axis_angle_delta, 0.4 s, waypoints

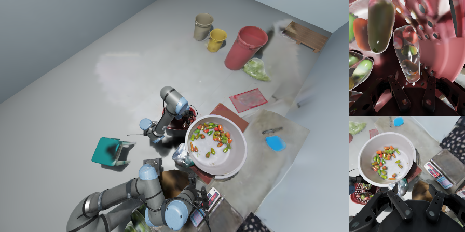R 371 -268 904, 45 -1 -89, 0 -100 0, 88. L 427 261 335, 3 -38 -92, 51 -79 34, 73. Camera 256 -32 1633, 2 30 -95, 100 -9 0

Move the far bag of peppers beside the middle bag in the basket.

left position: -4.2 4.5 5.8; rotation: 0.26 -0.31 -0.91 24.2
